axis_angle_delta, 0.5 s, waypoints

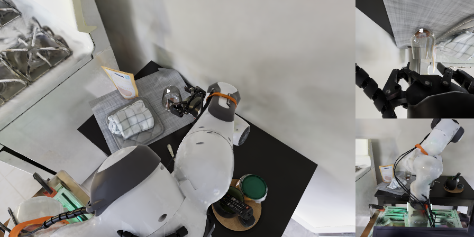R 622 127 130, 14 92 -37, -99 15 0, 84. Camera 232 -205 912, 35 29 -89, 64 -77 -1

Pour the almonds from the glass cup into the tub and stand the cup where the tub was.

position: -0.1 -0.2 0.0; rotation: -0.92 0.35 0.19 0.6; gripper: 8.4
